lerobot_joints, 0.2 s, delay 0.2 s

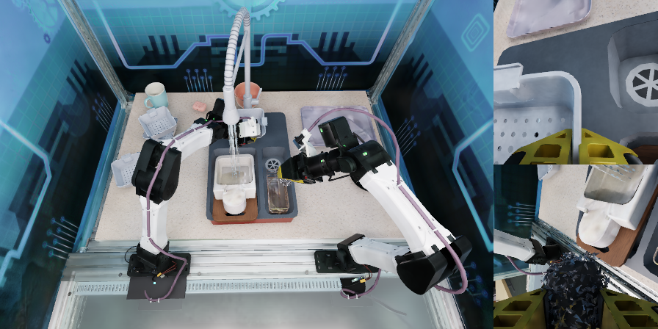R joints 26 66 70 -61 -43 29, 184 -90 274, 6 79 -62, 21 -61 -76, 31. L joints -26 119 87 -16 34 57, 436 -14 115, 25 -74 -63, -94 -3 -34, 3. Camera -166 13 940, 50 0 -86, -1 -100 -1
{"right_j1.pos": 26.0, "right_j2.pos": 65.6, "right_j3.pos": 70.0, "right_j4.pos": -61.2, "right_j5.pos": -42.6, "right_j6.pos": 29.4, "right_grip.pos": 33, "left_j1.pos": -26.1, "left_j2.pos": 119.1, "left_j3.pos": 87.4, "left_j4.pos": -16.2, "left_j5.pos": 33.5, "left_j6.pos": 56.7, "left_grip.pos": 3}

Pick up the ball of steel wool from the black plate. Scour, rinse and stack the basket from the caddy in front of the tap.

{"right_j1.pos": 26.0, "right_j2.pos": 65.6, "right_j3.pos": 70.0, "right_j4.pos": -61.2, "right_j5.pos": -42.6, "right_j6.pos": 29.4, "right_grip.pos": 0, "left_j1.pos": -26.2, "left_j2.pos": 119.5, "left_j3.pos": 87.6, "left_j4.pos": -17.6, "left_j5.pos": 34.7, "left_j6.pos": 57.1, "left_grip.pos": 0}
